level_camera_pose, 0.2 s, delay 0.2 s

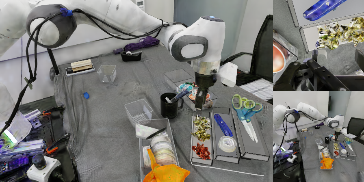R 228 503 591, 2 100 -3, -46 -2 -89, 65. Camera 618, -4 57 82, 100 7 0
R557626398502600497454498411065

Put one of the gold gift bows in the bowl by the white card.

R561631397502600499457500410065
